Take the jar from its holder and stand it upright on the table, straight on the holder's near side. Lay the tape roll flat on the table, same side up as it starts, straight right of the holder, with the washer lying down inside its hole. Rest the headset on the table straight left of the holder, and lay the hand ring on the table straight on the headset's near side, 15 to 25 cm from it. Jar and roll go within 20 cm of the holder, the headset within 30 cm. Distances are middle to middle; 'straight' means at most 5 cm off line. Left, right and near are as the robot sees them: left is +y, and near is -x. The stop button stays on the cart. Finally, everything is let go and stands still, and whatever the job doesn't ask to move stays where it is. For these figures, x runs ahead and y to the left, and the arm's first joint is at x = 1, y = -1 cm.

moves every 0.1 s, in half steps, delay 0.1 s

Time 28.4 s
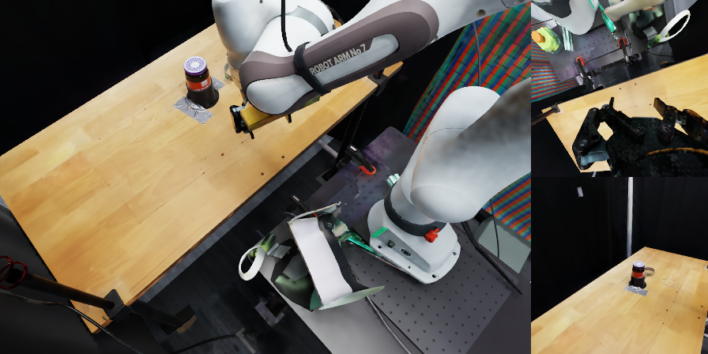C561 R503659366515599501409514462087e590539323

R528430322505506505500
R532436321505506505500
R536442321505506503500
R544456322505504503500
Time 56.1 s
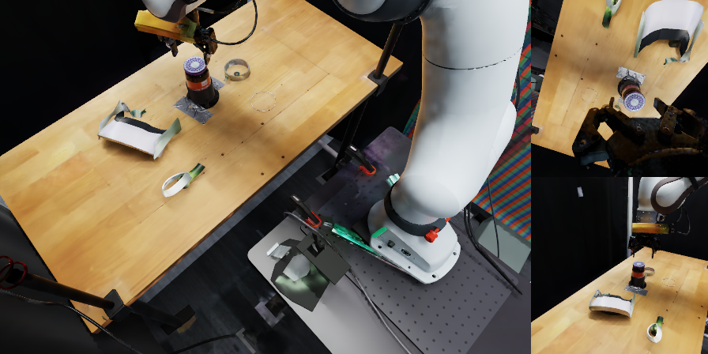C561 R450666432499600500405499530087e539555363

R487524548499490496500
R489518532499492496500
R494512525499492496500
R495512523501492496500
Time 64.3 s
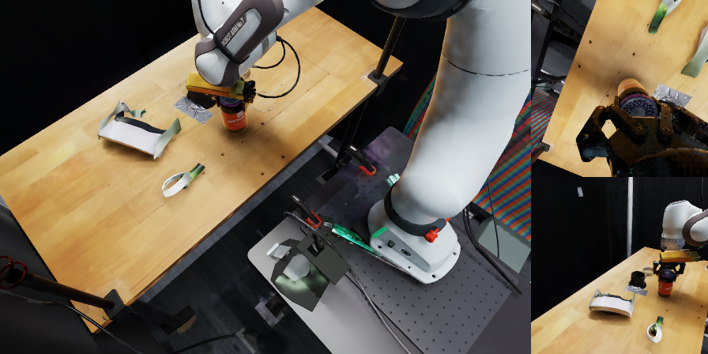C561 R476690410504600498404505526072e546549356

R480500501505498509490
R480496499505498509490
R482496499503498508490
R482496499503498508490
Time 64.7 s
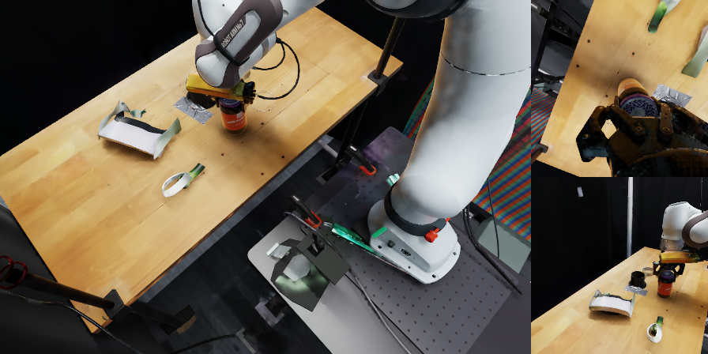C561 R476690410504600498404504526072e545549357

R482496499503498508490
R482496499503498508490
R484496498503498508490
R490496498
R496496499
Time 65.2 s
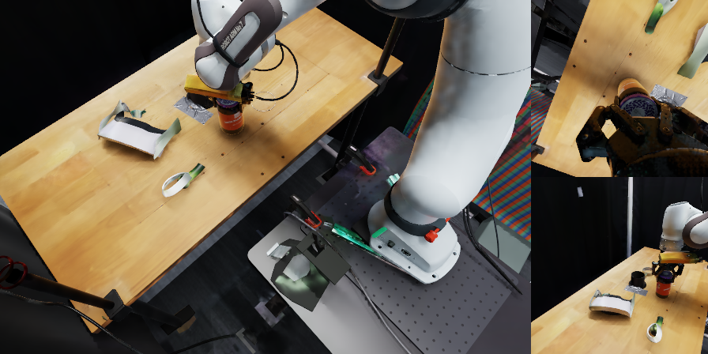C561 R474690410502600500403502525072e545549357

R502496500
R504496501
R504496501
R504494499
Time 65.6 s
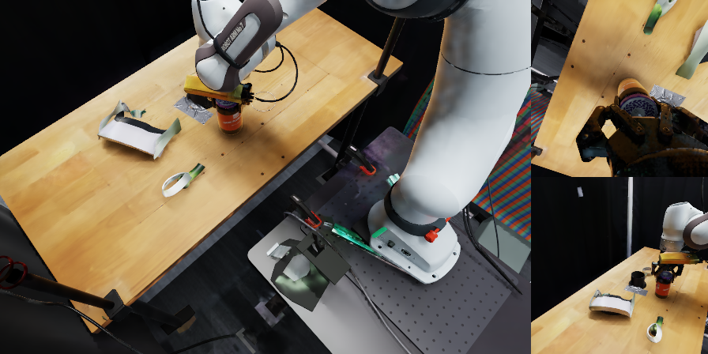C561 R473691410501600500403501525072e545549357

R502494498
R502494498
R500496498
R502496498
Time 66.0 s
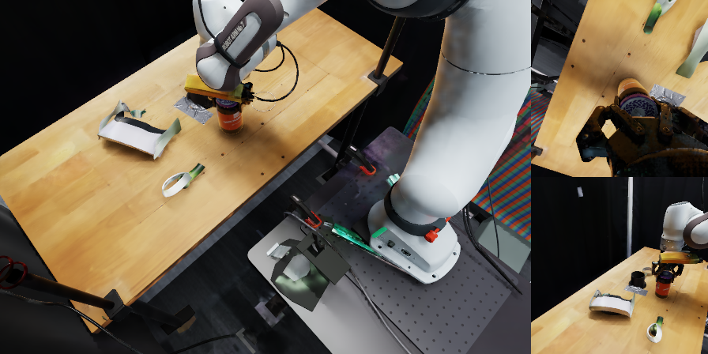C561 R473690411500600500403500525072e545549357

hold
hold
hold
hold
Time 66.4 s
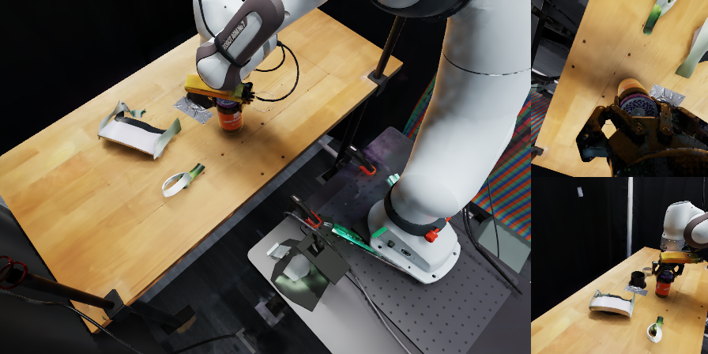C561 R474690410500600500403500526072e546549356

hold
R500502500500500500516
R500502500500500500516
R500500500500500500516
R500502500500500498510
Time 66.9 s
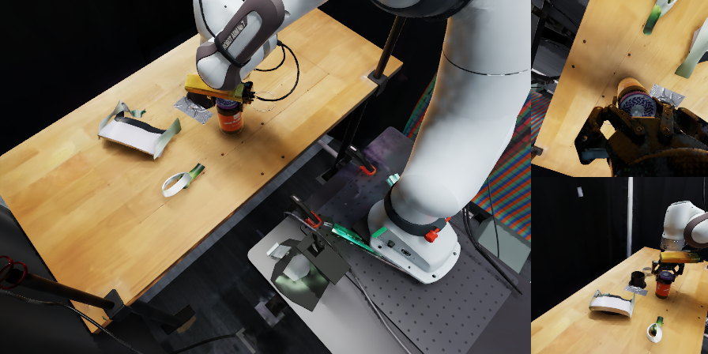C561 R473689410500600500403500525082e546549356

R502510498
R505514495
R505514495
R504512497
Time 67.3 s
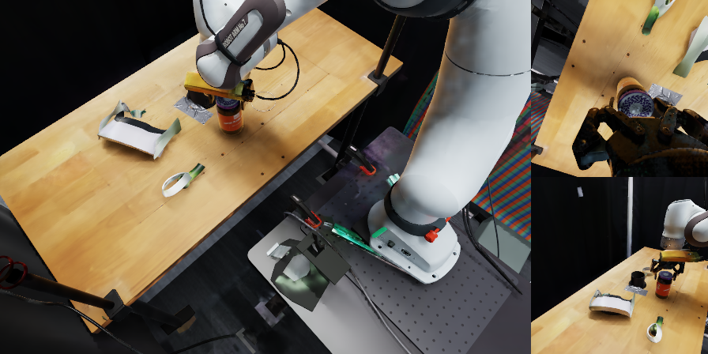C561 R473688410499600500403499525087e547548356

R500510500
R498508502
R496504503
R495472505
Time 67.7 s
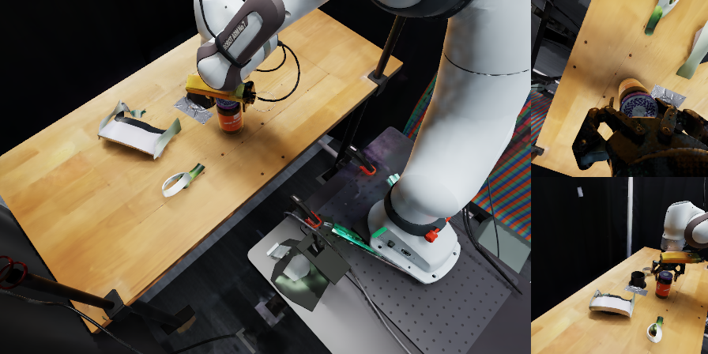C561 R474690410501600499403501525087e546549356

R495442505
R495404505
R496376503
R500364498
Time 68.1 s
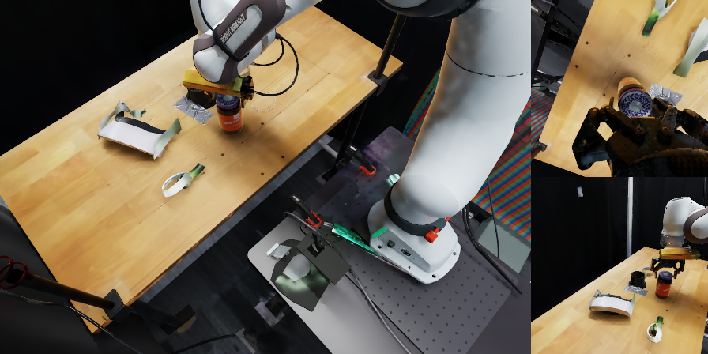C561 R473684411501600499403502525087e548547355

R503364495
R503388493
R503410492
R501446492
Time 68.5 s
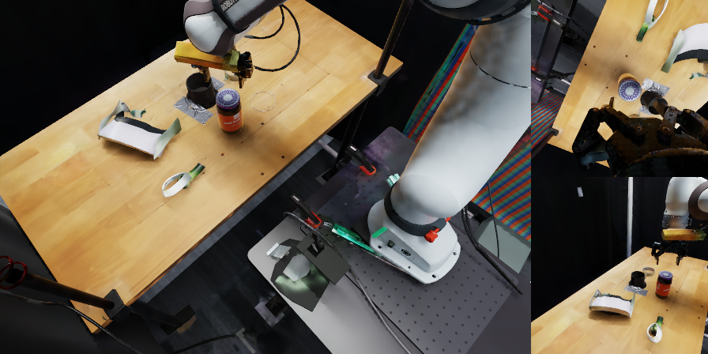C561 R473666411502600500403501525087e555543348

R501472492
R499488494
R497494494
R497494494
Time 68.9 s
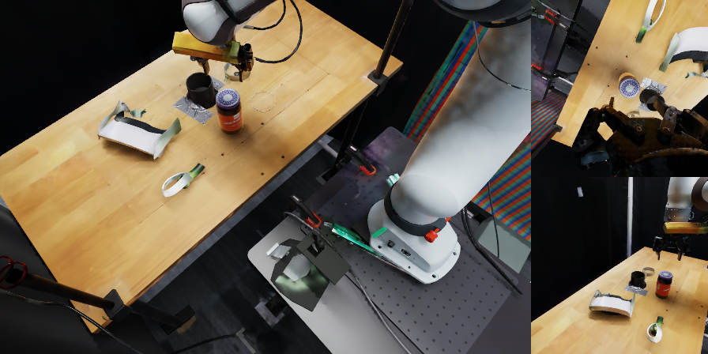C561 R474662411502600500403501525087e558542346

R497494494
R497494494
R497494496
R500494498
R500496500
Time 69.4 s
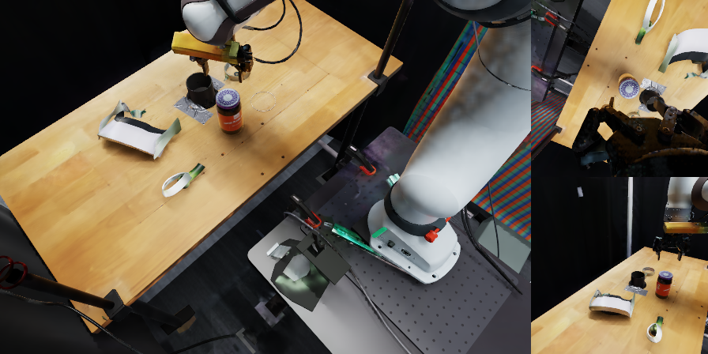C561 R473662410501600500403501526087e558542346

hold
hold
hold
hold
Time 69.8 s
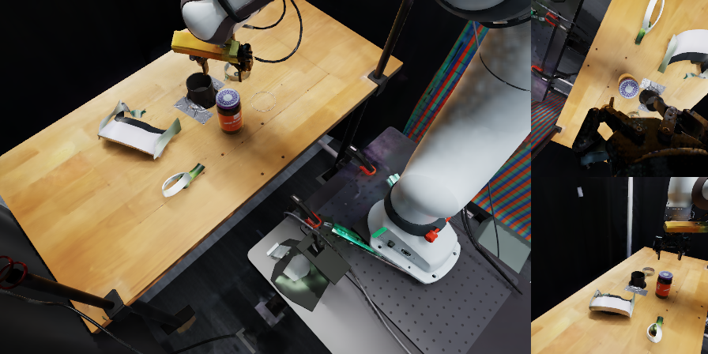C561 R473661410501600500403501525087e558541346

hold
hold
hold
hold
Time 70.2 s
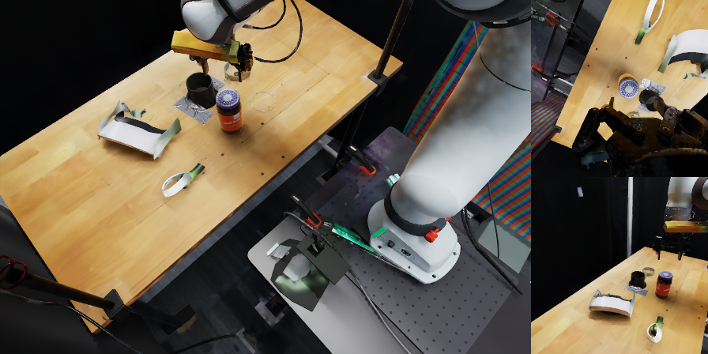C561 R473661410501600500403501525087e558541346

hold
hold
hold
hold
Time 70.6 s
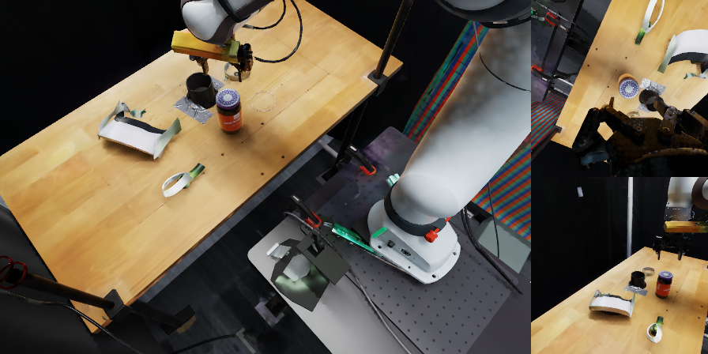C561 R473661410501600500403501525087e558541346

hold
hold
hold
hold
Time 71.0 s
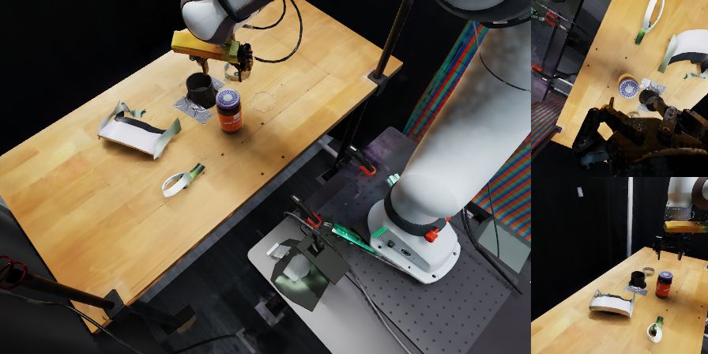C561 R473661410501600500403501525087e558541346

done
